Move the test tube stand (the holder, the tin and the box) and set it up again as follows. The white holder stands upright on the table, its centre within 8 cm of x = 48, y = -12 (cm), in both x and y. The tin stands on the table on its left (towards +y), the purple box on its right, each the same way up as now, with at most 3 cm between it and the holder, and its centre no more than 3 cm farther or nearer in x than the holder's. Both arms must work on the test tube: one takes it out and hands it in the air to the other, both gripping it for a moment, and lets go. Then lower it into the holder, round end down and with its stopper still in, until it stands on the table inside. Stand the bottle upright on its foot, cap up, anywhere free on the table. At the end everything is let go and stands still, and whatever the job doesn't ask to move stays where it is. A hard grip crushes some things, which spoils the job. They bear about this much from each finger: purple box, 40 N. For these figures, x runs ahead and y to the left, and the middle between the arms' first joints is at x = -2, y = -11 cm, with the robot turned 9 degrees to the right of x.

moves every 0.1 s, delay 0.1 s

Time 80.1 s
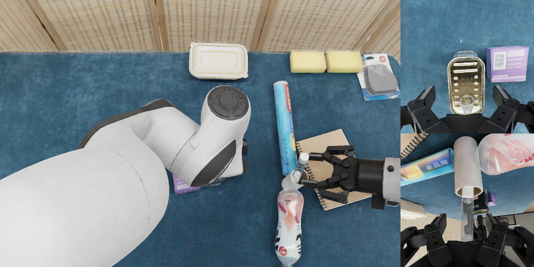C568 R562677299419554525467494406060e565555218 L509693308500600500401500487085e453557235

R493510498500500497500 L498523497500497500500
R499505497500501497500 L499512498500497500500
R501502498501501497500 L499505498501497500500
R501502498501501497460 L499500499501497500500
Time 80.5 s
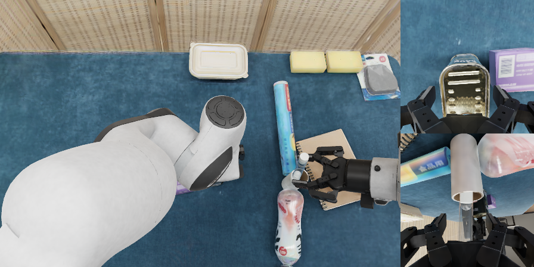C568 R559680299419554524468493406060e564556220 L509700307500600499401500487085e456560239

R501502497501501497460 L499498499501497500500
R499501497500501498460 L499498498501497500460
R498500497500501498460 L499498498501497500460
R497498497500501499471 L499498498500497501460
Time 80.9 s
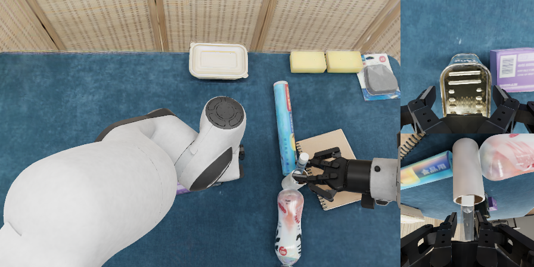C568 R560681299420556524467494406025e564556220 L509701308501600499401500486077e456560239

R499498497500501499479 L498498497500498501460
R499488496500500500479 L498498497500499500460
R499478495500500500479 L498499497500500500460
R499465496 L497492496500500500460
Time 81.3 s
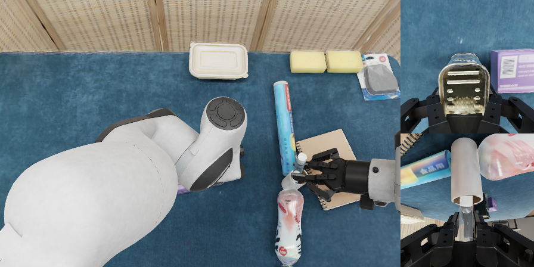C568 R559681299421556525466495406021e563555218 L509700308500600500401500484052e456560239

R499455497 L496485495500500500460
R499450496 L496473495
R499448496 L496462495
R499449495 L499457498
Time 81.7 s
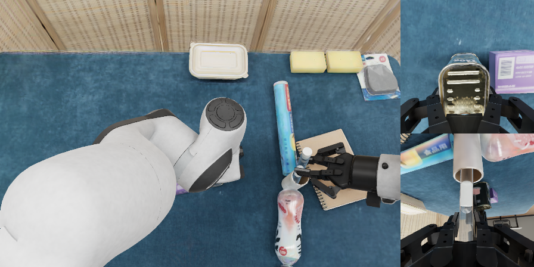C568 R559670300421555527466497406021e563551210 L508699307500600500401500484052e455559238

R499451495497499499490 L501458500
R500457497497499499490 L502469499
R500461499497499499490 L503480498
R501475497496498499490 L503488497
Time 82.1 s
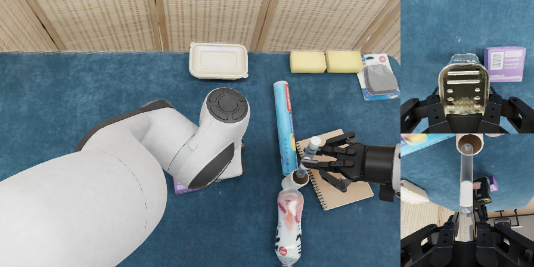C568 R558656301421555528465498406021e563547200 L508690308499600501401499484052e453556233

R502486496496498499490 L503492496
R502494495495498499490 L503493496
R502498495495498499490 L503492497
R502499495495498499490 L504492497
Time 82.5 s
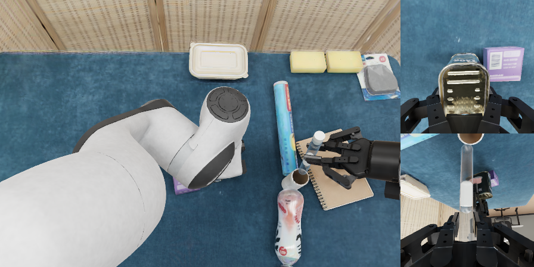C568 R558652301421554529465498407021e563546196 L508690308499600501401499484052e452555232

R503499495495498499490 L503493499
R502497497497498500490 L501494501
R502495499 L499497502
R502495501 L498499502
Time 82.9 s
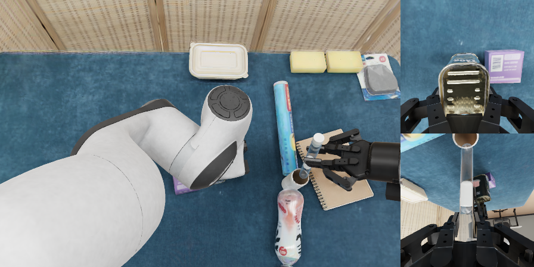C568 R558652300421556526466495406021e563546196 L509688307500600500401500484052e452555231

R503497501 L499501501
R503499501 L501502500
R502500500 L502502500
L502502500
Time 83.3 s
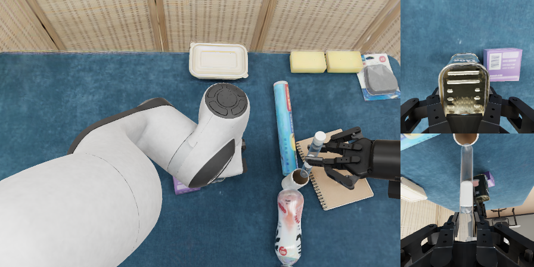C568 R558651300421556525466495406021e563546196 L508687307500600500401500484052e451554231

L501502500
L500502501
L500502501
L500502501
L500502501
L500502501
L500502501
L500502501
R489501500500498501490 L493498503500493500490
R478501499501497502490 L487493505500487500490
R457500498502495503490 L473487508500475501490
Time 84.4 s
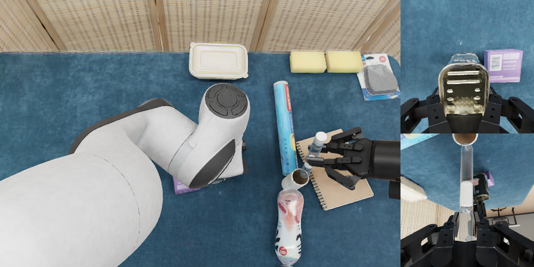C568 R558651300420555525467495406021e563546196 L508687307501600499402501482052e451554231

R439500498504493505490 L463481510500465501490
R420499497506492507490 L448479513501456501490
R410497496507492508490 L437478514502450501490
R413497495507493508490 L429485512502447501490
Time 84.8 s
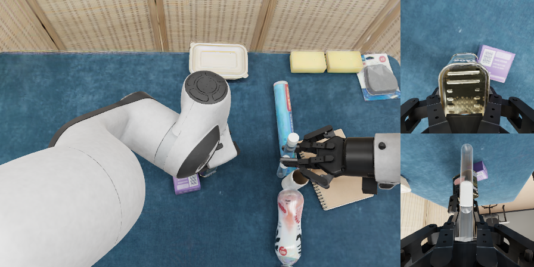C568 R541651299416551517476494403021e561546197 L498685312500600499413500450052e449553231

R421496495507494507490 L425492510501445501490
R440497496507497506490 L432504507501445500490
R455498498506499504490 L440514506501445500490
R476500500505502503490 L457524505502450500490
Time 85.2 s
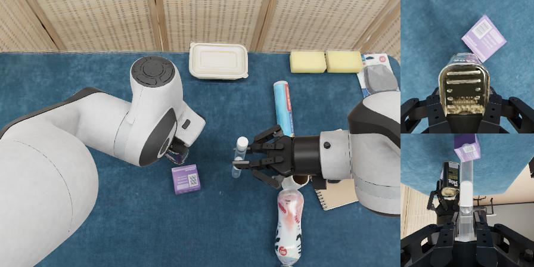C568 R516649297411544510487497401021e558546198 L476685317500600499453499412052e444552230

R489501501504503502490 L471531505502454500490
R497501502504504501490 L488534504502467500490
R499502503504504501490 L499534503502479500490
R499502503503504501490 L505528503502489501490
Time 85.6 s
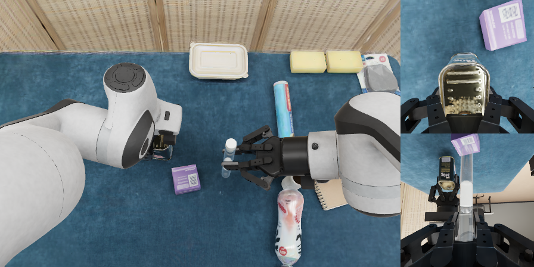C568 R512649297410543509489498401021e557546198 L466692318500600499493499400052e443553233

R499502503503504501490 L507520503502494501490
R499502501502503500490 L508512503502496500490
L508506504502497500490
R498499499 L507503505502497500490
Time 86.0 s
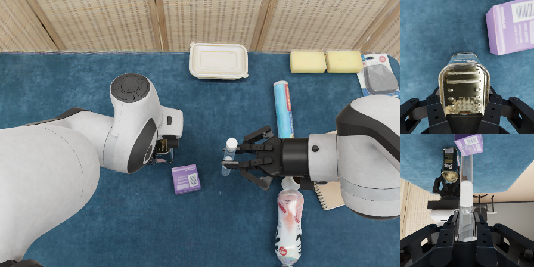C568 R513650298410542513486500401021e557546198 L466699318500600499498499400052e445556238

R498497499 L507502505502498500490
R498496499 L507502505502498500490
R499496499 L506502505502498500490
R500497499 L506502504502498500490
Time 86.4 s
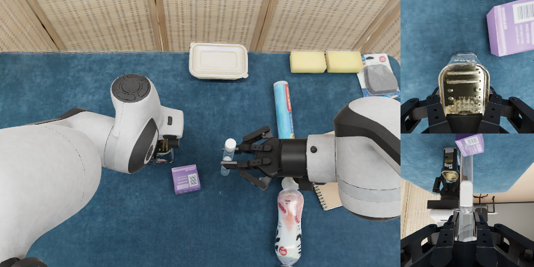C568 R512650298410542513486500401021e557546198 L466700318500600499498499400052e445556238

L506502504502498500490
L506501504502498500490
L505501503
L504501502
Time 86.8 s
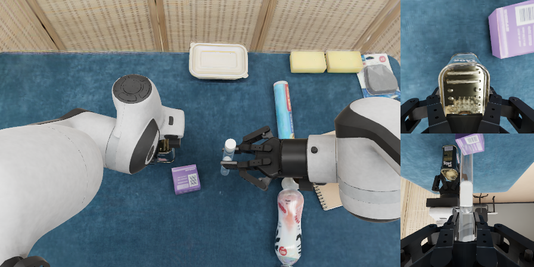C568 R512649298410542514486501401021e557546197 L467700318500600500499500400052e446557238

L501500502
hold
L498500501
L498500500
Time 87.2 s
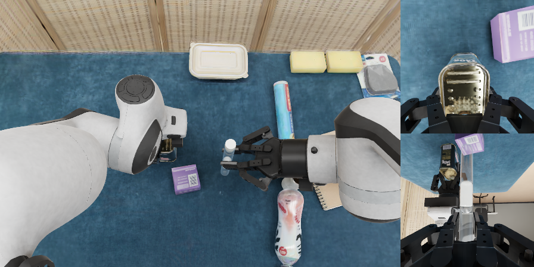C568 R512649297410542514485501401021e557546197 L468700319500600500500500400052e446557239

L498500500
L498500500
L498500500
L498500500
L498500500
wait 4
L500500499500500500533
L500500499500500500533
L499489499500500500533
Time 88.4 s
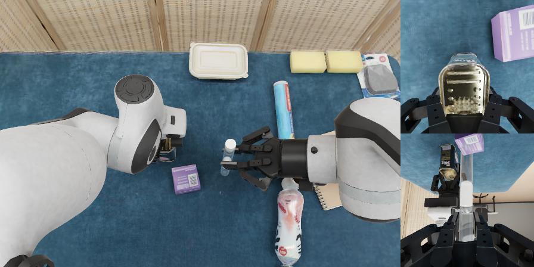C568 R512649298410542514485500401021e557546197 L468700319500600500501500400056e446557239

L499479498500500500526
L500458496499501497514
L502440492498501494500
L513424494498503488474
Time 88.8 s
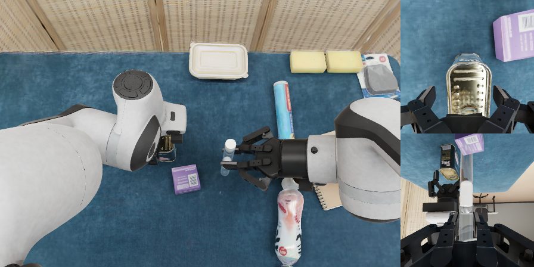C568 R512649298410542514485500401021e557546197 L469695321501600501501501400085e445555236

L524416497497504481474
L538417502497505478476
L548423506497506477490
L552427502497506476500
